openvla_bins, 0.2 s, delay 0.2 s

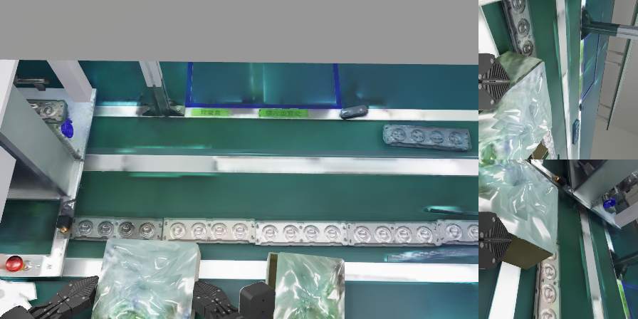R -77 255 846, -56 -27 78, 83 -13 55, 0. L -285 245 852, 66 -42 63, 75 40 -52, 0. Camera 960, 0 -42 -91

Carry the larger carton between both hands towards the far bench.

135 116 121 130 128 127 0 135 115 121 130 128 128 0
